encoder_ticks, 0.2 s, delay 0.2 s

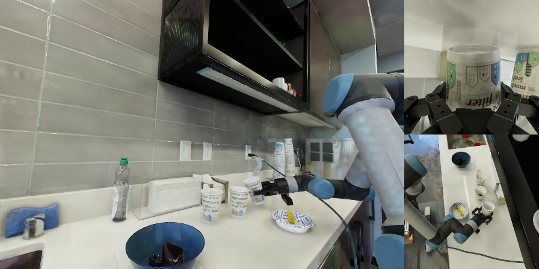R joints -225 -61 116 -145 -14 84, 638 -113 85, 69 68 -24, -72 69 -9, 71. Camera 104 584 288, 82 -56 8, -57 -82 5
-514,1355,3369,401,1888,3007,71

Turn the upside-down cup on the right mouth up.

-514,1358,3366,408,1884,3062,71
